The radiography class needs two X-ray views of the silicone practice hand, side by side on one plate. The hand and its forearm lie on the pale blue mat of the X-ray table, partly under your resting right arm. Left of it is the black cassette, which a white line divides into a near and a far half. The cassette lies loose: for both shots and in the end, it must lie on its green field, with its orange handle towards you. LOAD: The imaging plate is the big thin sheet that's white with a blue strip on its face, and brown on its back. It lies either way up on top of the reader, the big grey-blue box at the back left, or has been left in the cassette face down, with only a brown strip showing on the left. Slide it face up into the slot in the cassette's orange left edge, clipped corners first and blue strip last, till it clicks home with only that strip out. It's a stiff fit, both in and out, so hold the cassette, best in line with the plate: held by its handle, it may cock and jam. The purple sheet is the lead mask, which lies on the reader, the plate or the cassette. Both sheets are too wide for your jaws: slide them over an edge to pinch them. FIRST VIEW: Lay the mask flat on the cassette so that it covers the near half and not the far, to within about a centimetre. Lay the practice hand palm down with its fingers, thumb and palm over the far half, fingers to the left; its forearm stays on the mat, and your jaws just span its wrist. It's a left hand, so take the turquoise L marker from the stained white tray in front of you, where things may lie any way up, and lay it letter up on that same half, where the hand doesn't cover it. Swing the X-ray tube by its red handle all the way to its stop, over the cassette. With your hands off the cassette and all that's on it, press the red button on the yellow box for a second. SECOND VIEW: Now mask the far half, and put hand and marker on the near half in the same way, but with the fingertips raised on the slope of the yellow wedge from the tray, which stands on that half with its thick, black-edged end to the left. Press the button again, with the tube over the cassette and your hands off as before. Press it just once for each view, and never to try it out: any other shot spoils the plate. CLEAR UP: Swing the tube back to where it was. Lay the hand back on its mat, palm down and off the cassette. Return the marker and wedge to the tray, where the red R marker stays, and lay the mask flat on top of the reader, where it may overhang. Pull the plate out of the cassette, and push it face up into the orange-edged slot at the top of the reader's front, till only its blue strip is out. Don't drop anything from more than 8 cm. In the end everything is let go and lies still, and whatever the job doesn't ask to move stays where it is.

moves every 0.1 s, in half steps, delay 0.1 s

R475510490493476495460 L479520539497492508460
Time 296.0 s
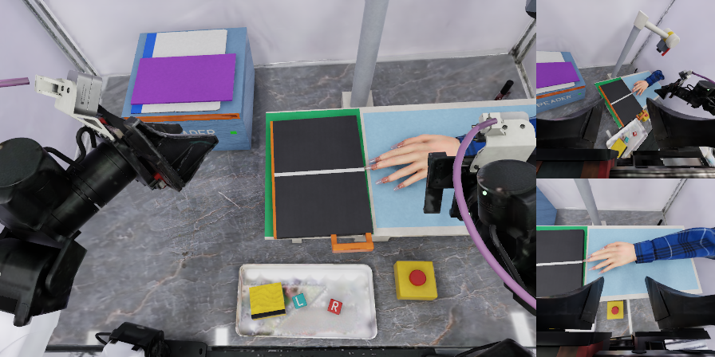C563 R562641321507546588600494495082 L461606323562507578572455447081

R452520478487452490460 L459540578496486517460
R438526471483436486460 L440558612494480524460
R433526465484430485479 L429564629494478529484
R432526464484428485484 L431554628499480530489
R431528462484428485493 L431538622506482532500
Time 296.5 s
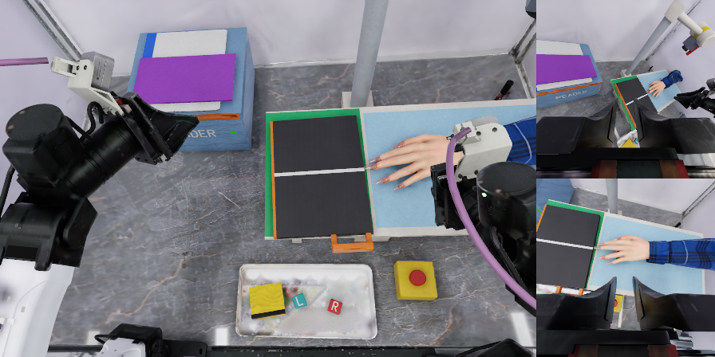C563 R554645317485554583596490524025 L452622341551526582582457462028

R431528462484428485500 L427512618515480532500
R431528462484428485500 L424502626519478534500
R432526464483426486500 L419510633514476535500
R432520464485426486500 L416516635513476536500
R430510465487426488500 L413518635512474535500
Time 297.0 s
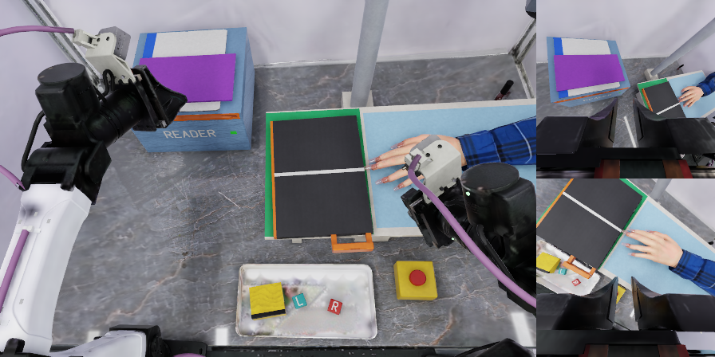C563 R544652312461566564578487561025 L440633363536537586592472474028

R430504465489428491500 L412516634512474535500
R430504465489428491500 L409514633512474535500
R433508462488428492500 L409512636512474535500
R435508461487428490500 L407514635510474536500
R436508460487428490500 L407518635508472538500
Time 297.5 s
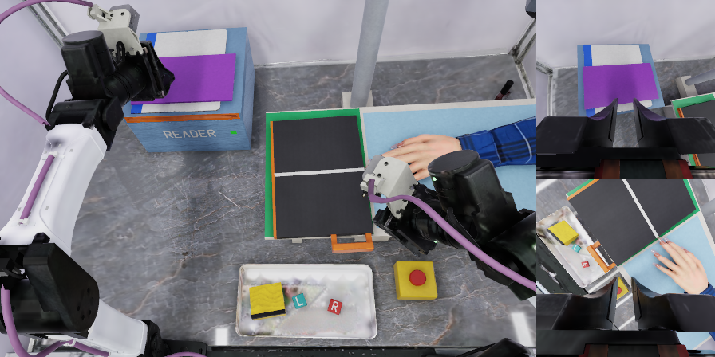C563 R533656307446575538548490587025 L428645387517545588598488487028

R438508458485426492500 L406520633507472536500
R439510457485426492500 L404520630507472536500
R438508461484432493500 L402522626504472536500
R437508464485436495500 L403524620503472534500
R455500472490454498500 L424512581501478526500
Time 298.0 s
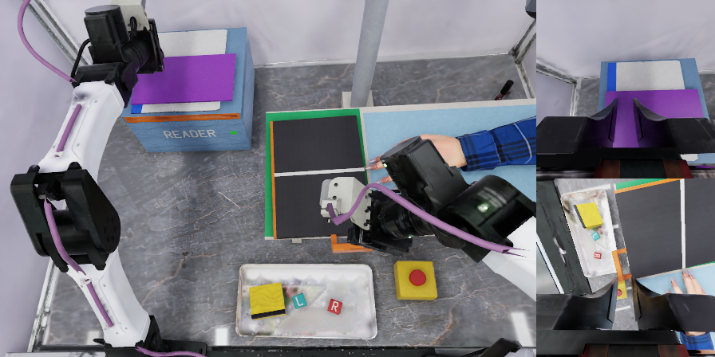C563 R521660302443582508510497599025 L416654412496546589600507500028

R473496478493470501500 L446498538502486517500
R490490482495484504500 L461486504501492510500
R493484485497490505500 L472466501507494508500
R491484489497492505500 L473462502508494506500
R491486489498492504500 L476462502508496506500
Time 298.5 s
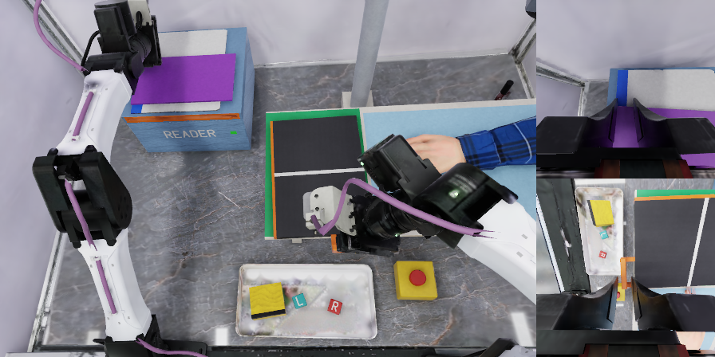C563 R519661301444583500500500600025 L412659416490549587599513505028

R491488492498494504500 L479462503507496505500
R495496494 L484466503507498502500
R498500494 L494476502
L502490499
L506496498
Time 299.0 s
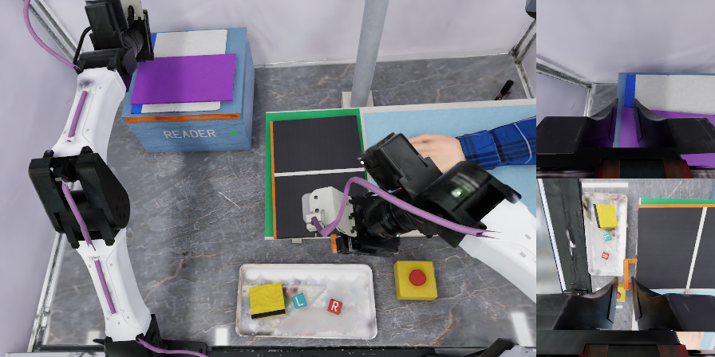C563 R518659299443582498497501600025 L408655417487546588599515507028

L506496498
L504496499
L504496499
L504496499
L504496499
L504496499
L504496499
L504498499
L504496499
L503498497
L502498499
hold
L503504500
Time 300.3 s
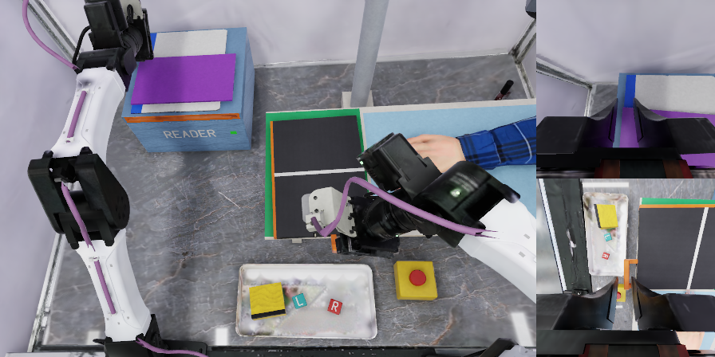C563 R518659299443582497497501600025 L408654417487545588599515507028

L503506500
L503508500
L503508500
L503506500
L503506500
L500506500
L500506500
R500510506501500502500 L500506500
R497522508504502502500 L500506500
R498522507 L500506500
R501524504 L500506500
R503524500 L500506500
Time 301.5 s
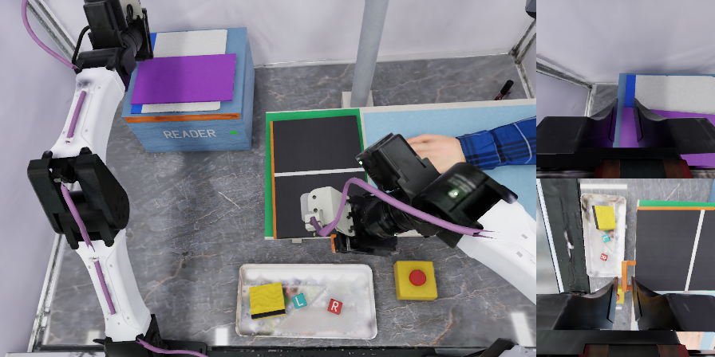C563 R517661301442581499497499600025 L408654417487545588599515507028

R503528500 L501504502
R506534498
R506536498
R506530498
R506528498
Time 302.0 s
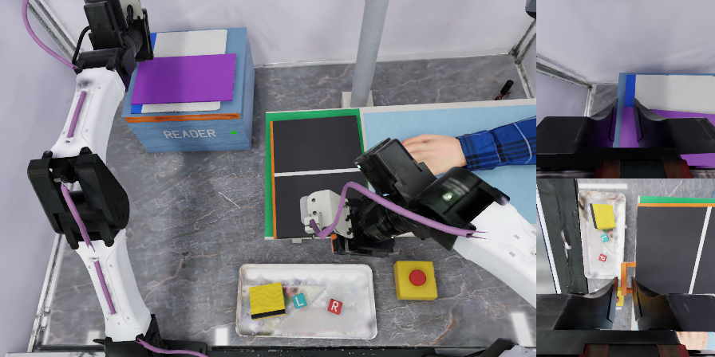C563 R517664301442581499497499600025 L408654417487545588599515507028

R507528496
R508530493497502497500
R508524493
R507516496
R507516496
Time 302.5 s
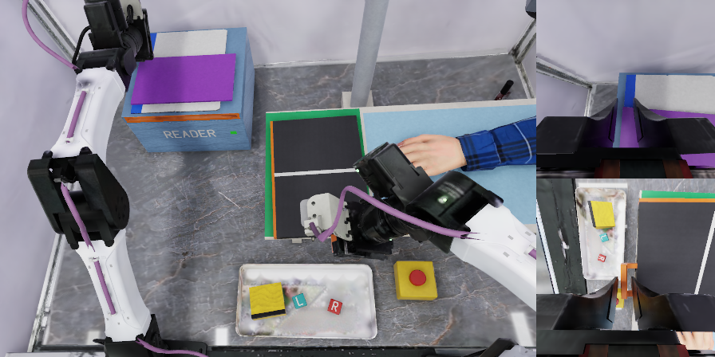C563 R517666301442581499497499600025 L408654417487545588599515507028

R508516493
R508516493
R508516493
R508514493
R506504498
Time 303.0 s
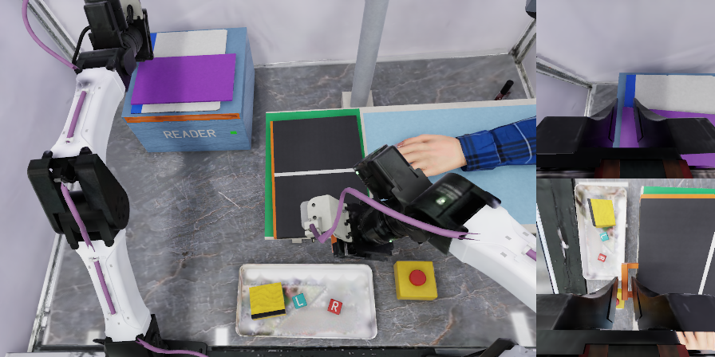C563 R518668300443582498497501600025 L408654417487545588599515507028

hold
R501496502
R500496500
hold
hold
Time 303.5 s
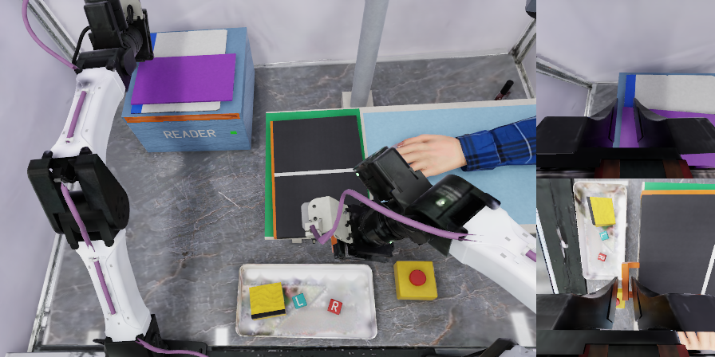C563 R518668300443582498498500600025 L408654417487546588599515507028

hold
R502500499500500500475
R502500499500498500475
R500500500500498500484
R502500499500498500489 L500504500
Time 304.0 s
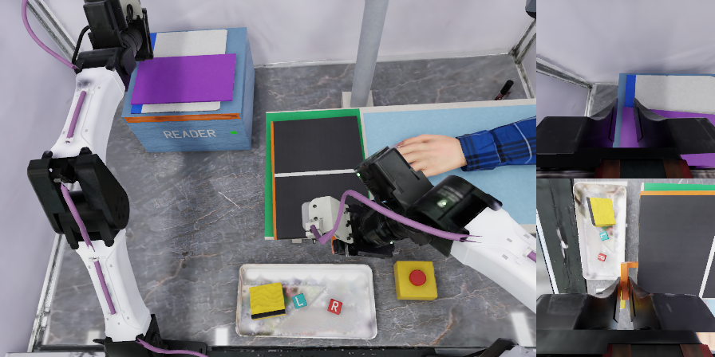C563 R518668300443582499498500600012 L408654417487545588599515507028

R502500499500498500489 L500504500
R500500500500498500489 L500504500
L500504500
L500504500
L500504500
L500504500
R490498501498500501490
R483498504500502503490
R478498505
R474496507
R471496509
R468496515503504503490
R465494517503506503490
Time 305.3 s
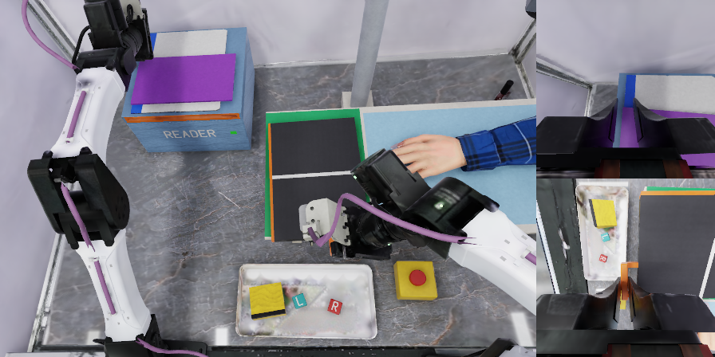C563 R516668299442582498497501600012 L408654417487545588599515507028

R467494517503506503490
R473494518503504503490
R480496517
R482496516
R483496514
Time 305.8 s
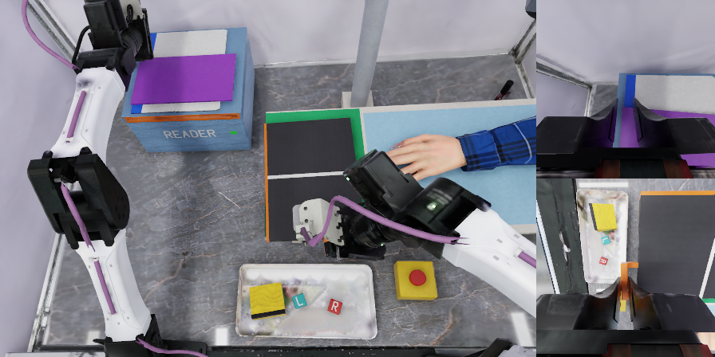C563 R514668299442582498498501600012 L408654417487545588599515507028

R482496516
R485496516
R486496515
R488496513
R488496510
R491496508
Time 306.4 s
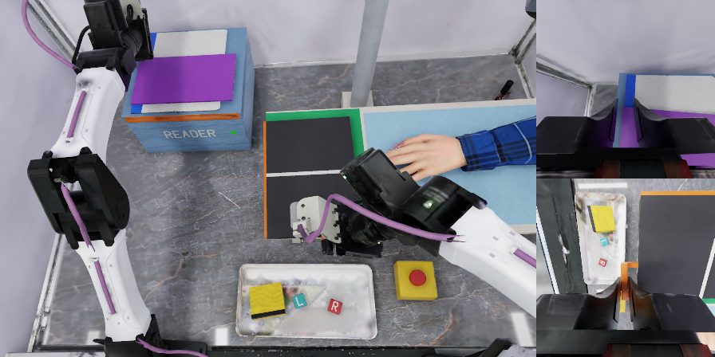C563 R513668300442582499499501600012 L408654417487545588599515507028

R494496505
R497496505
R498496504
R500496503
R500496503
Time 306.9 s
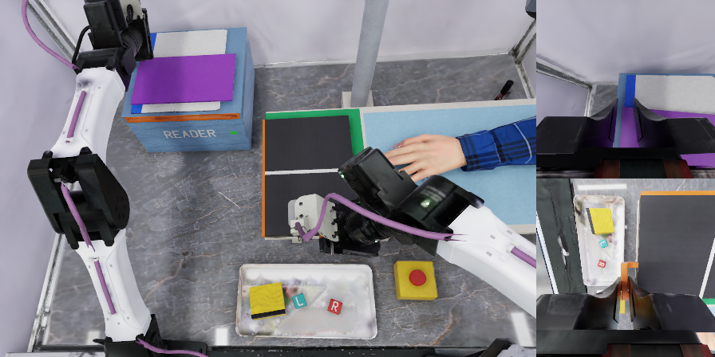C563 R512668301441581500499500600012 L408654417487546588599515507028

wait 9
R502500499500500500514 L501508502
R503502497499500498513 L503516503503500500500
R503494497499500498512 L503522503
R508490493 L501520502
R511486488493500495500 L501504504
R516488481491500492500 L500496506507500502500
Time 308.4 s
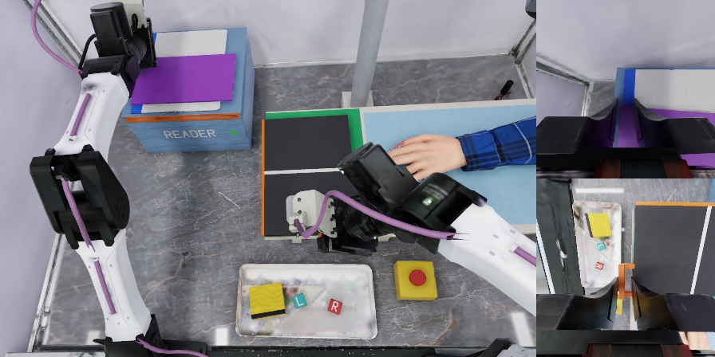C563 R511665303439579502499496600023 L408660417487546588599515507028

R517486480491500492500 L500498503
R517492477489500491500 L499500498
R520496477488502489500 L499502496
R520500477487502490500 L499504493
R519502479487502490500 L501506492494500500500
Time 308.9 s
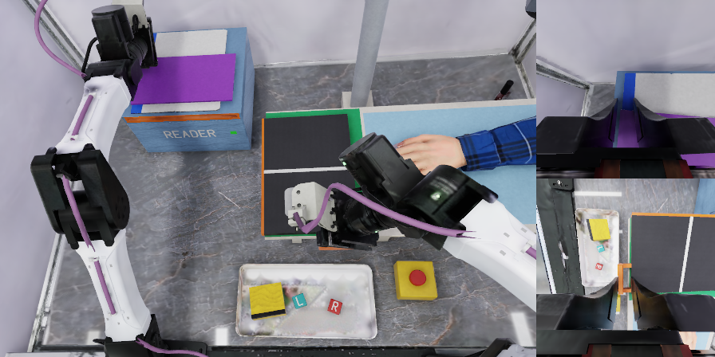C563 R510659304438579504499494600023 L408660418487543589599515508028

R519502479487500490500 L499508490494500500500
R516502479487500490500 L501510489493500501500
R516508479487500490500 L501510489493500501500
R516518476487500490500 L501510489493500501500
R519526476485500489500 L498510489493500501500
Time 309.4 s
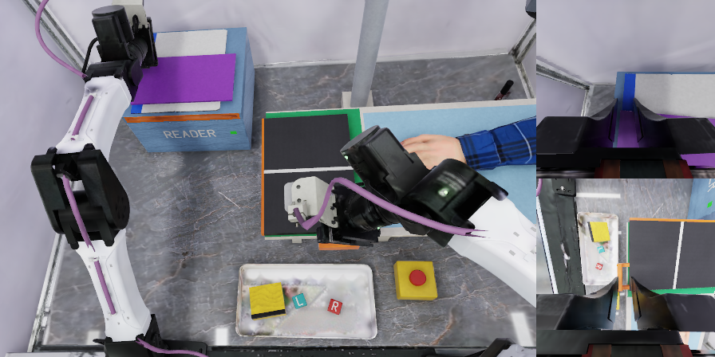C563 R510655304438578505499493600023 L408660418487543590599515508028

R517526477485500489500 L500510487492500499500
R517526477485502489500 L501510489493500501500
R517526477485500489500 L501510489493500501500
R516524479487502490500 L501510489493500501500
R513520484489502494500 L499510490493500501500
R508514488493500495500 L499510490493500501500
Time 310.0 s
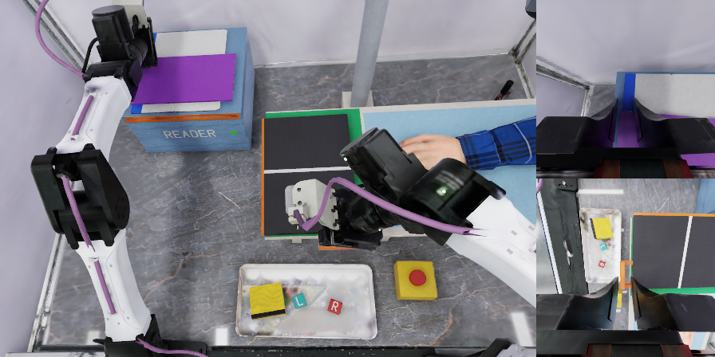C563 R511657302440580501499497600023 L408660418487543590599515508028

R506512492 L499510490494500500500
R503510495 L499510490494500500500
R500506497 L499510490494500500500
L499510493
L500510497
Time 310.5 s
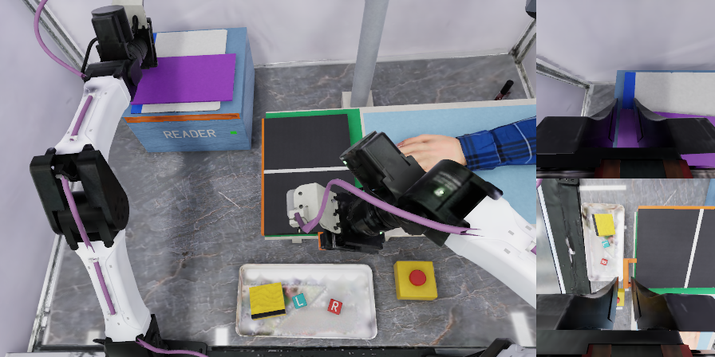C563 R512658301442581500499500600023 L408660417487544589599515507028

L500508497
L502508499
L500508500
L500508500
L500506500
L500506500
L500506500
L500506500
L501506502
L500506494
L498504489
L497504484
L497504481
L497504481
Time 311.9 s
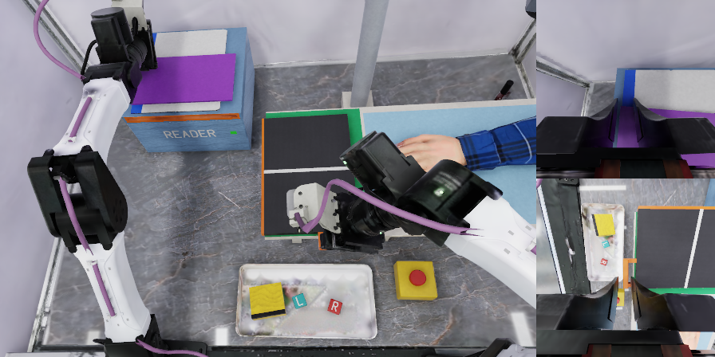C563 R512658301442581500499499600023 L408660415487544589599515507028

L499504480
L497504479
L496504480
L493504480
L492504481
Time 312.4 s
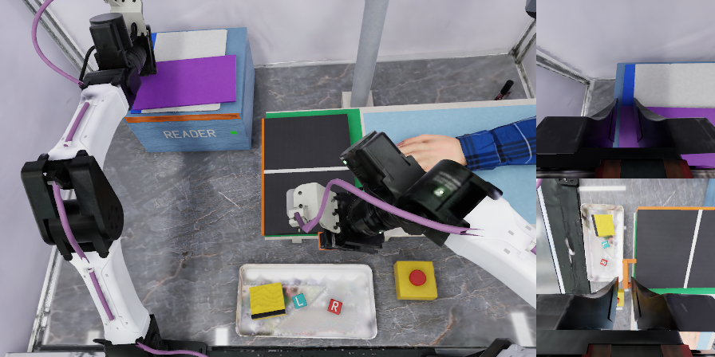C563 R512658301442581500499499600023 L409660412487544589599515507028

L490504479
L489504478
L489504478
L486506478
L485506479
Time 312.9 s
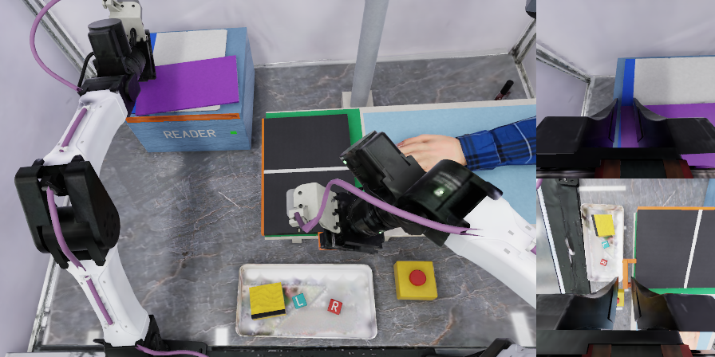C563 R512658301442581500499499600023 L409660408487544589599515507028

L485506479
L482506479
L482506479
L480506477
L480506477
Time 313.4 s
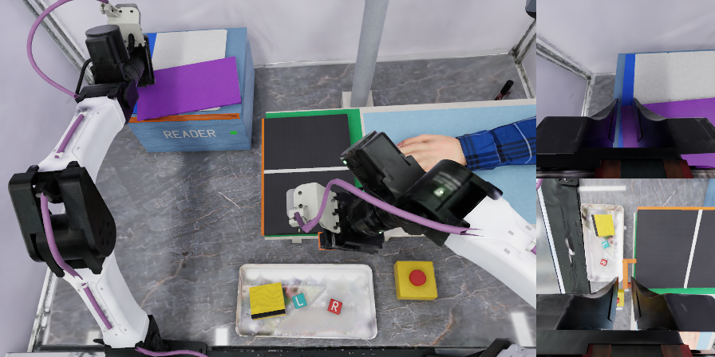C563 R512658301442581500499499600023 L409659404487543589599515507028

L479506476
L479508476
L479508476
L478508477
L478508477
